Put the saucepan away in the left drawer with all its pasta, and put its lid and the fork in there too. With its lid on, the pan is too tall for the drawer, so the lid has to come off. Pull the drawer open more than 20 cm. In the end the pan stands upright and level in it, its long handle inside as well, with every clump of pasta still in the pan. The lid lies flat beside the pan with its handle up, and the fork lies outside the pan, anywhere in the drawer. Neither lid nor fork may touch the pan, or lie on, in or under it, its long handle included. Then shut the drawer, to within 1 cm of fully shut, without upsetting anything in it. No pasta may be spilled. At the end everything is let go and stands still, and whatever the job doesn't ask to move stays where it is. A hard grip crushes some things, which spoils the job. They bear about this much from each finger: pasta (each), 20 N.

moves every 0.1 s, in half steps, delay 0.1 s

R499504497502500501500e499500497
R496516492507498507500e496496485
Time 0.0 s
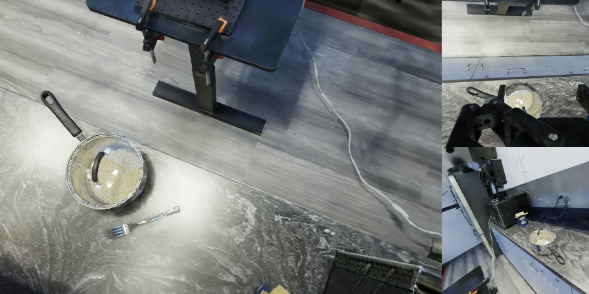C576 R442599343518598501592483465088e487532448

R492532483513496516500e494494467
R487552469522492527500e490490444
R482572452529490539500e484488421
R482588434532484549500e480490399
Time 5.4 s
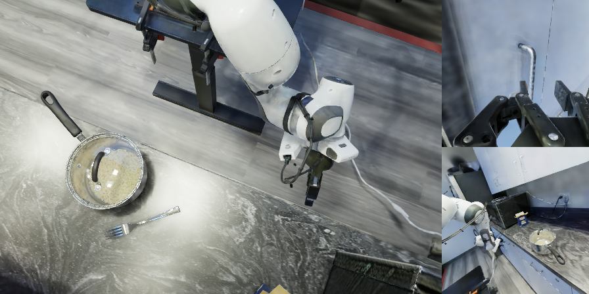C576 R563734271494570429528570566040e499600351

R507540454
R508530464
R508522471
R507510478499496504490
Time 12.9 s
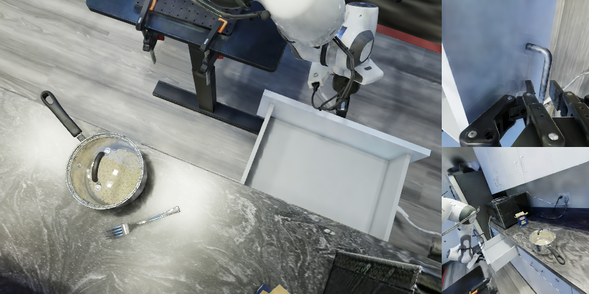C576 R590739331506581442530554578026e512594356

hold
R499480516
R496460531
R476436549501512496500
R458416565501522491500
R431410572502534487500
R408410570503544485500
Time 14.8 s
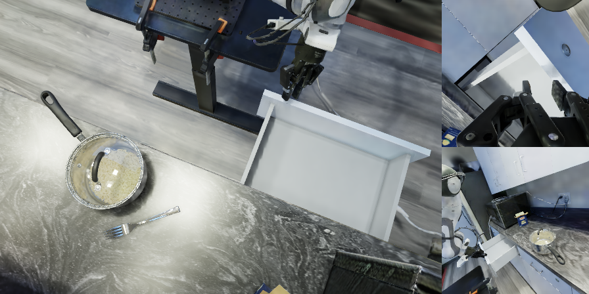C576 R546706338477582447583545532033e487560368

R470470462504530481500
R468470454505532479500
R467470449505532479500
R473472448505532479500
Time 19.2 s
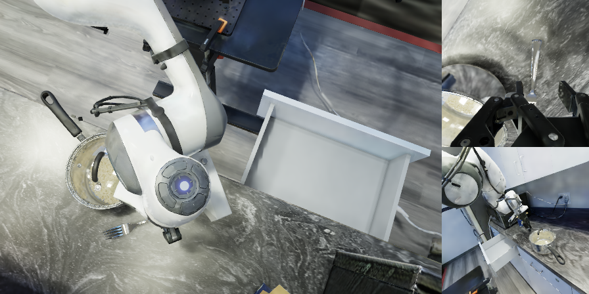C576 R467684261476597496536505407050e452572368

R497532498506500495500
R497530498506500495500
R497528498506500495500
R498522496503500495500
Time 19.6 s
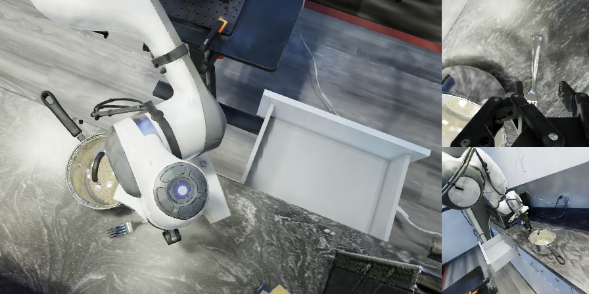C576 R467687261477597498536507407050e451573367

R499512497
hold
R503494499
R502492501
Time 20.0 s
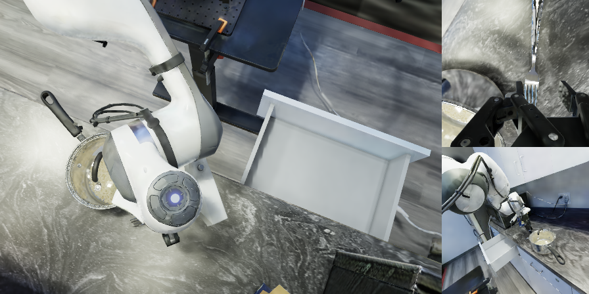C576 R466689260478598499536507407050e451576366

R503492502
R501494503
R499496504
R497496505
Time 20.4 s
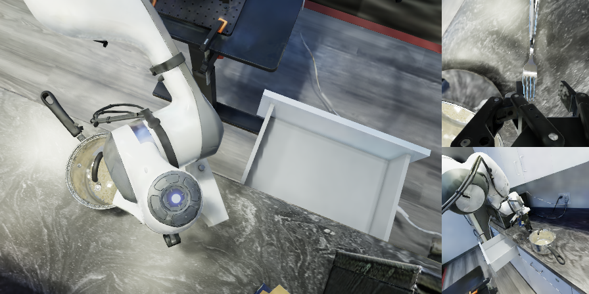C576 R467689260479598499536507407050e450576366

R497496505
R497496505
R498496503
R509500511500500490500
R521504519502500479500
R529508525501500470500
R532512527500500464500
R528514519498500467500
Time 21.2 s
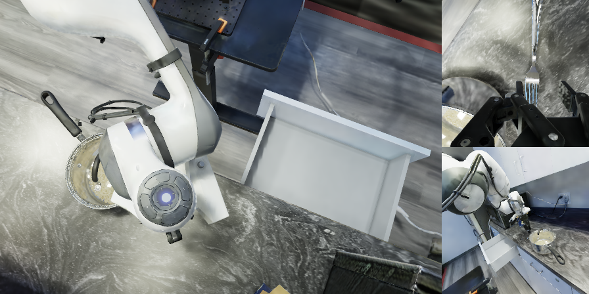C576 R469688263486599502536506407050e449575367

R525514513495500472500
R522532503495500479495
R521546497495500487495
R519558494495500489491
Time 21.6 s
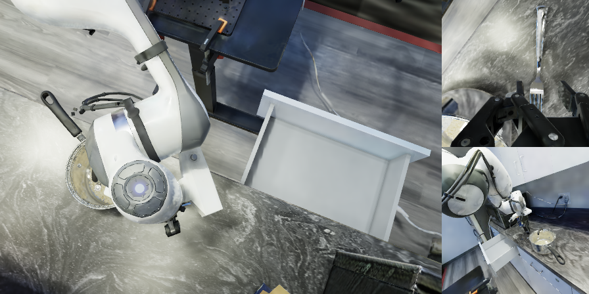C576 R471690266496600502536503407044e444576370

R514564490494500491500
R506564487495500494495
R503562485493498495500
R501554481493498500500
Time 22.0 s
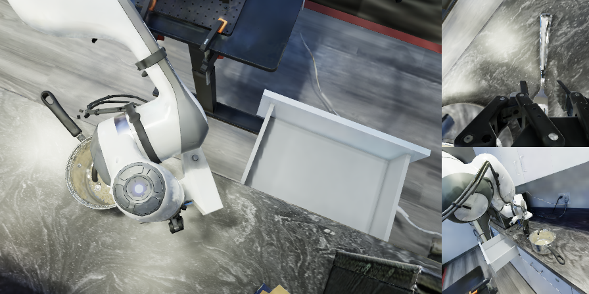C576 R473696267500600503535503406039e443579369

R501550477492498502500
R503542475492498502500
R501538474492498502500
R501532474492500502500
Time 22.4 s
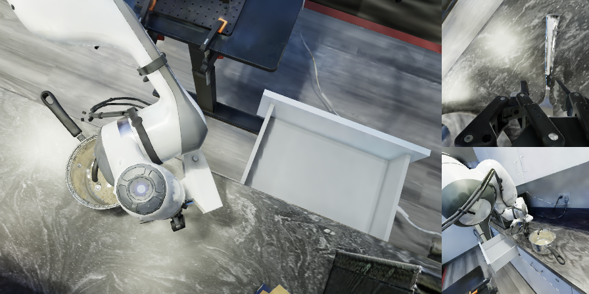C576 R473702268501600504536503407039e442582368

R499530473492500502500
R499526473492500502493
R499524473492500502493
R499522473492500502490
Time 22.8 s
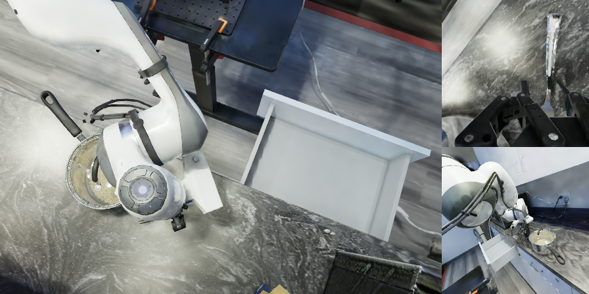C576 R473703268501600504536503407035e442583367

R498522474492500502500
R500522476492500502469
R500520476492500502473
R500520476492500502474
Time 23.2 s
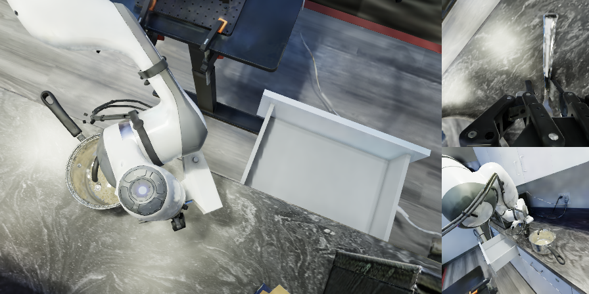C576 R473704268501600504536503407017e442583367

R500520476492500502483
R501518481494500501493
R501518488497502501493
R501518491497502501493
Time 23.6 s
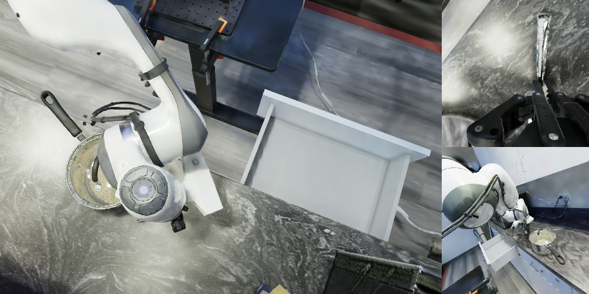C576 R473704266500600501537501407008e443584367

R500518493
R501518496
R501518498
R500518500
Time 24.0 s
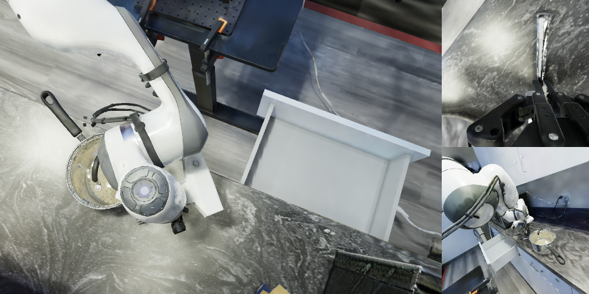C576 R473704265500600500537500407008e443584367

R500490500
R500464500
R500438500
R501410503
R500418507
R496434517
R496454527507502500493
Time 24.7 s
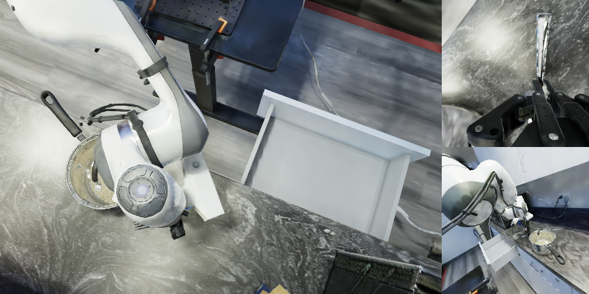C576 R473697261500600497537497407008e443582367

R499468530508502498493
R500474532508502498493
R501474530508502498493
R499474526
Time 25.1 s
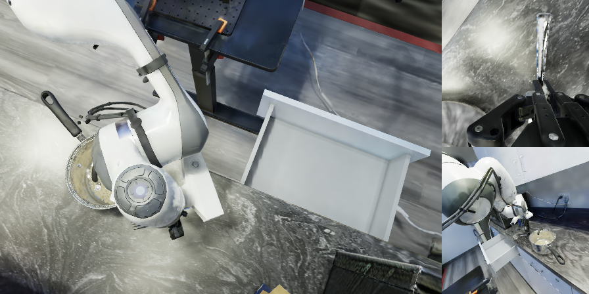C576 R473695262500600499536499407008e443580368

R499480519
R498488511
R498496506
hold
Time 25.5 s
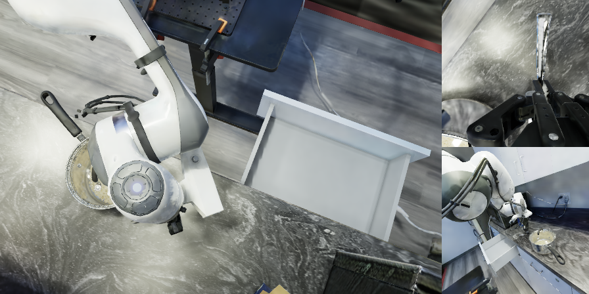C576 R473692265500600501535501406008e443578370

R501504498
R501504496
R502502494
R500502493
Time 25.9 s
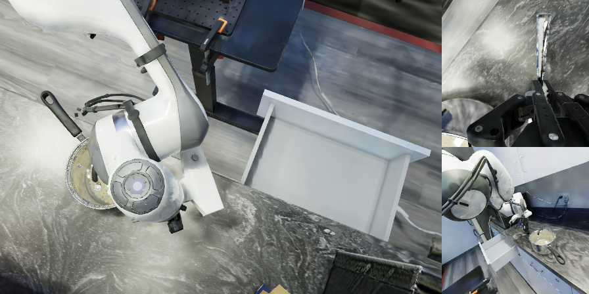C576 R473692265500600501536501407008e443577370

R500502493
R500502493
R500502493
R500502493
R519506511502494501493
R538510529503488502493
R558514550505482506493
R572514564508480510493
R572512571508478513493
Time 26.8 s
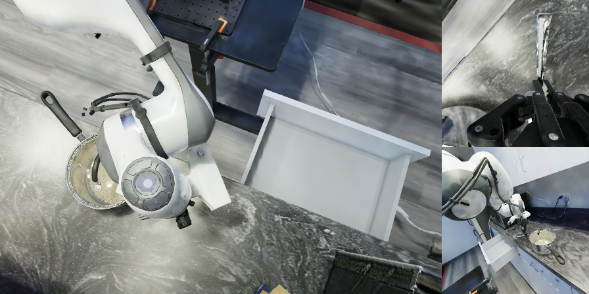C576 R478694269501600503541503409008e444577370

R548504554504482515493
R540500554505482518493
R540500559504480519493
R549502567505478521493
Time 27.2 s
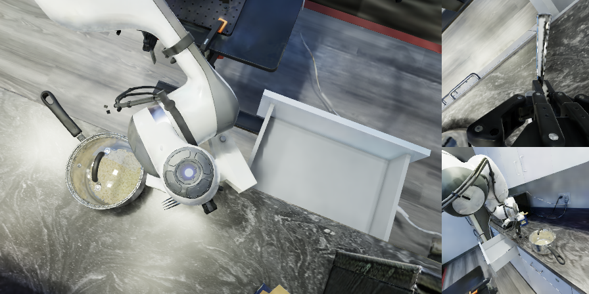C576 R490697278498600508550508414008e447575369

R538500555504482519493
R539500556504484519493
R542500555504482519493
R549502563504480519493
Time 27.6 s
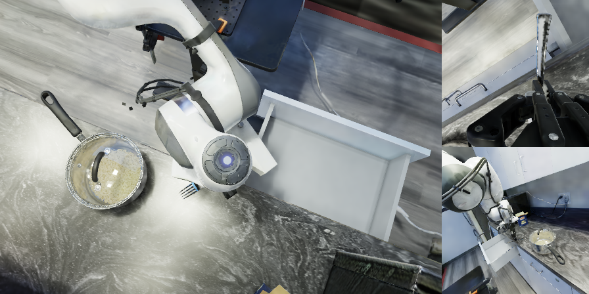C576 R498698287493599513558514420008e451573368

R538500550500484517493
R541500550499484519493
R542500553501482520493
R551502559501480520493
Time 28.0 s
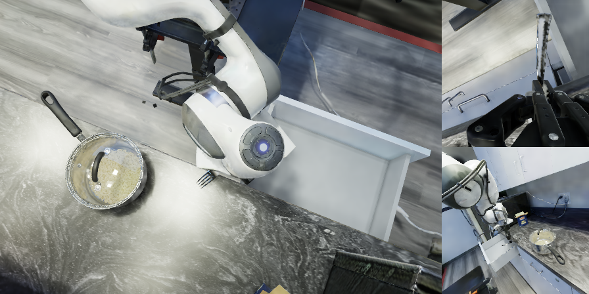C576 R507700295488598516565520427008e455572366

R542500545500484517493
R545506541499482519493
R548512536499480519493
R557520537501478520493
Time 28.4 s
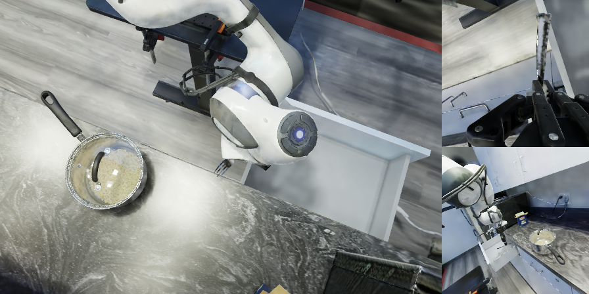C576 R515701302482597518570525433008e459572365

R548518526499482516493
R555532516501482516493
R557544505501482516493
R566556499504478515493
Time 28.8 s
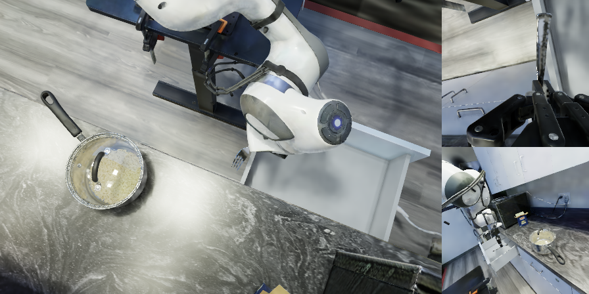C576 R524703309475595519575532442008e467573362

R556550492501482513493
R559558485502480511493
R557564476504480512493
R561574471505476513493
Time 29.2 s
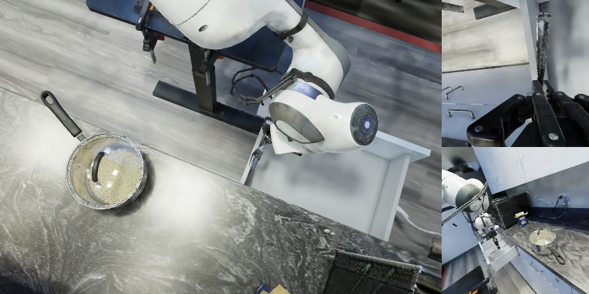C576 R534710311468593520579538451008e477580356

R551564472504480512493
R541576475502482511493
R529588479502484511493
R521596480503484509493
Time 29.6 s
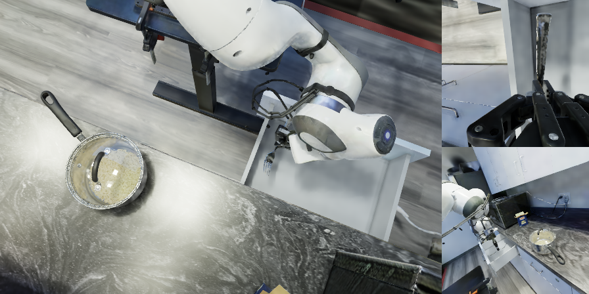C576 R541719309463590520581543460008e485590352

R505604486502488508493
R491604492498492506493
R486588493497494505493
R483578493496496502493
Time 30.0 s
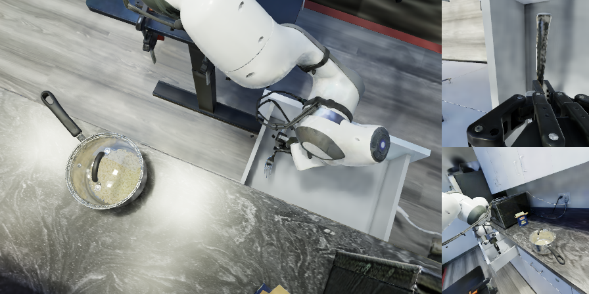C576 R541731310459589521581546464008e490598350

R487566491494496501493
R490558490493496500493
R494548491493494500493
R497542491493494500493
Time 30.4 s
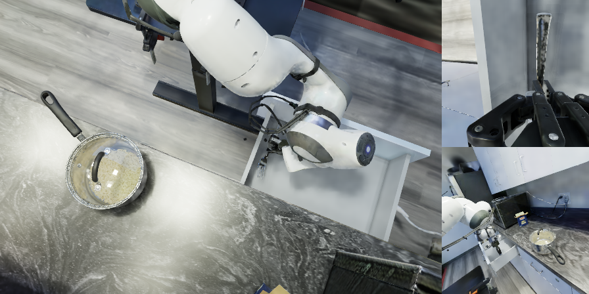C576 R537739311458588522581547464008e489603350

R498538492493494500493
R498536492491496499493
R498536492491496499493
R498534492493496500493
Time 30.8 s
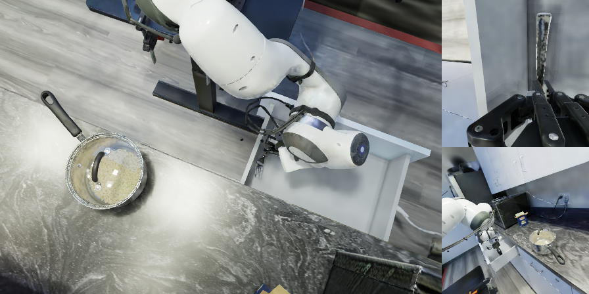C576 R536742311458588522581547465008e489605350

R500534493493496500493
R500534493493496500493
R503532492493496500493
R504526491493496500515
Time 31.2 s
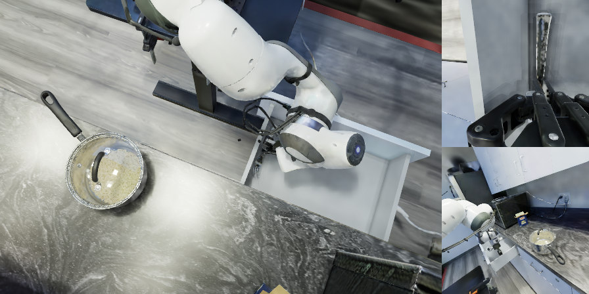C576 R535744312458588522581547465008e489606349

R507522490491496499515
R508520488491496499515
R507518490491496499506
R507518490493496500500
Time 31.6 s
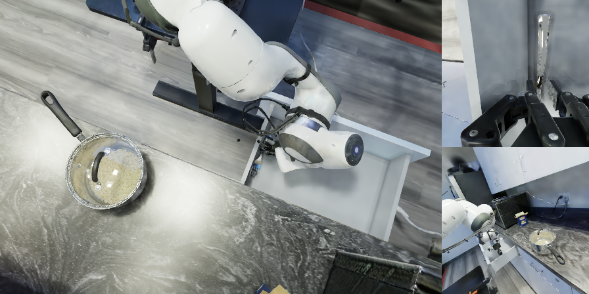C576 R535745311458589521581546465023e489607349

R506516495494498501500
R504512498
R504506498
R502504497
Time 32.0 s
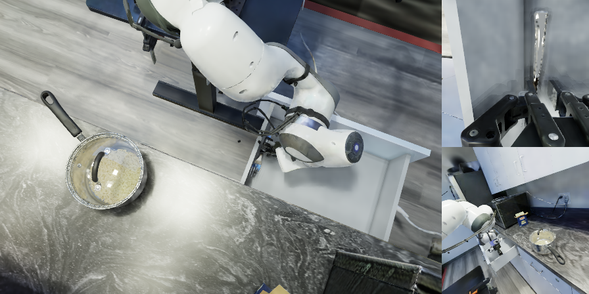C576 R535747311458589519582546465022e489608349

R501504498
R500504500
R500504500
R500504500
R500504500
R500504500
R500504500
R500504500
R500504500
R500504500
R500504500
R500504500
R500504500
R500504500
R500504500
R511482495
R521458490
R533414484
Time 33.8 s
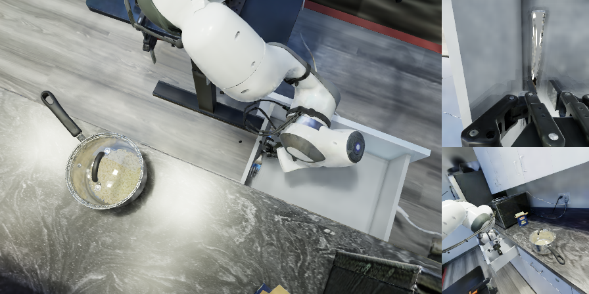C576 R536746310458589518582545464022e490607349

R541372479
R512336482498498499500
R483316486495494497500
R466356503498494499505
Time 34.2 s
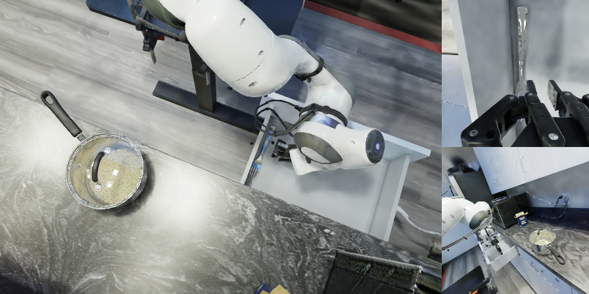C576 R543734304460591514583542463022e490602350

R428362516499492497505
R407366523498490496500
R387362520493488493500
R407390523495488494500
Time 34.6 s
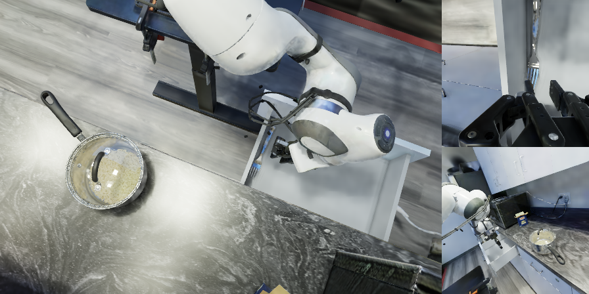C576 R538717300462592508585538462028e483587353

R395388523493486495500
R388392522492484494505
R374384518487482494505
R395406518491486496506
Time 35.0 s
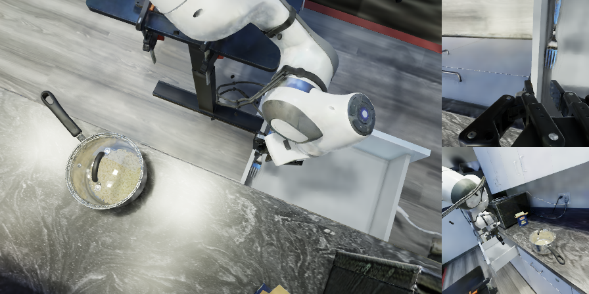C576 R525703298467595502588531463030e471573361

R384406520489484498500
R382404521488484499500
R371394516485482497500
R357384514484482499500
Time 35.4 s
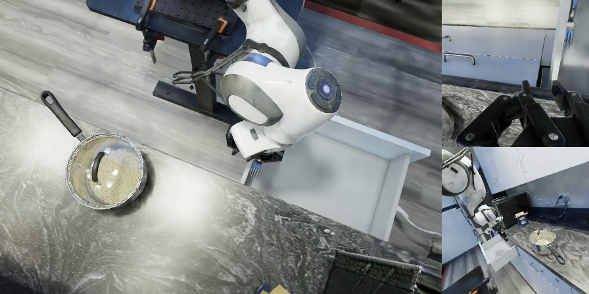C576 R509689295474596493591522466034e460560374

R388412522489486502505
R386416529491486503505
R390414529490486500500
R377404525488486499500
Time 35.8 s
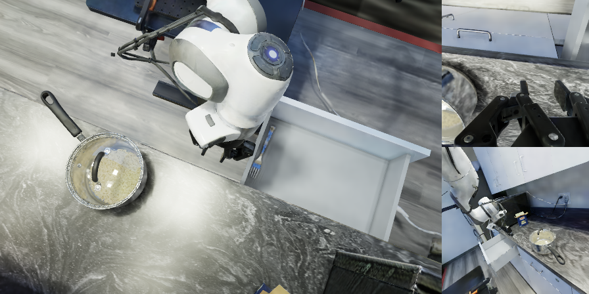C576 R495678292478596483594516469039e455550387

R359398522488486499500
R364416525489488502505
R377438527492488504505
R395456530495490504500
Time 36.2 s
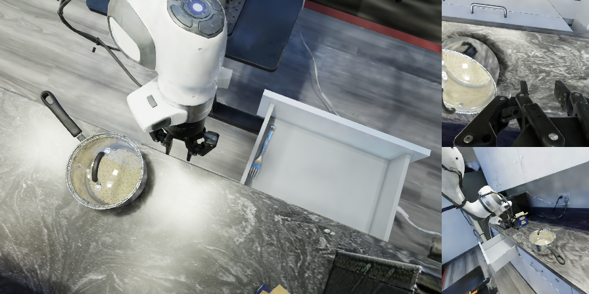C576 R476664290484595473596508473042e453543402

R426474530498492503500
R428480524498492503500
R423484517497492501500
R412484515496490499500
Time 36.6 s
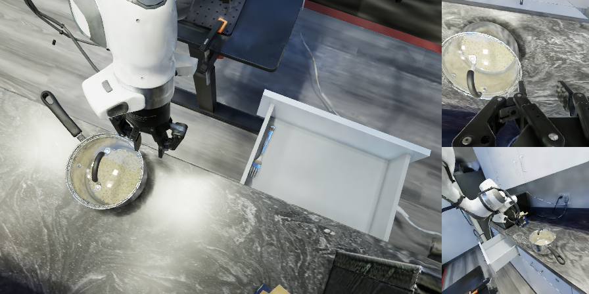C576 R462658290486593467597506476044e451540410

R428488514497492501500
R429494512497492498505
R434498508495490497505
R433500502495490497500
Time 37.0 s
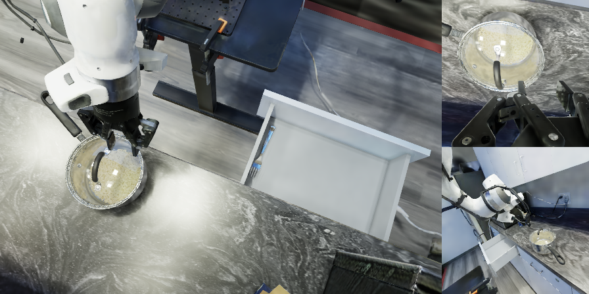C576 R451656290488592464597504478049e447542414

R434500501495490497500
R446500502497492498500
R457500502496492499500
R464500502497492501500
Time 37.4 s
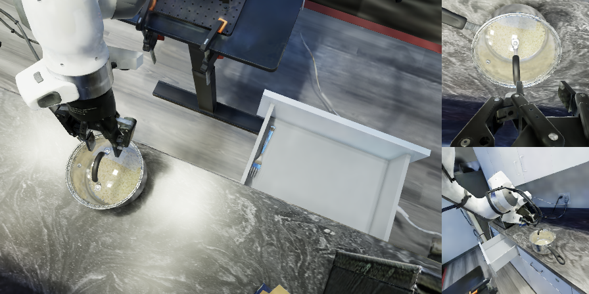C576 R443656289491592461598501479049e442544416

R468502505499492502500
R469502506499492502500
R471500504498494503500
R472500505498494503500
